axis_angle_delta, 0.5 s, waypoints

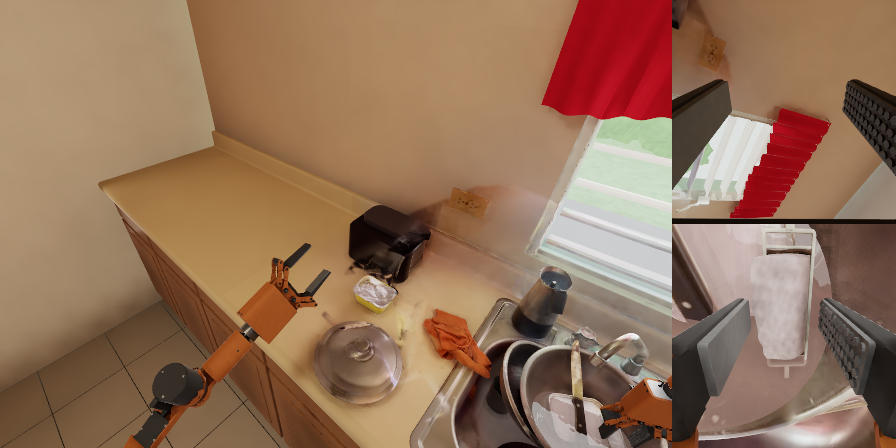R 334 -599 6, 3 -2 -100, -29 -96 1, 46. L 561 36 300, 72 -63 29, 8 49 87, 71. Base. Camera 49 -1 761, 81 0 -59, 0 -100 0

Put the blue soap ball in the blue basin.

right position: -1.3 -1.2 5.4; rotation: 0.39 0.64 0.66 0.4; gripper: 6.7
left rotation: -0.96 0.20 0.22 0.1; gripper: 7.3
base: 0.0 0.0 0.0
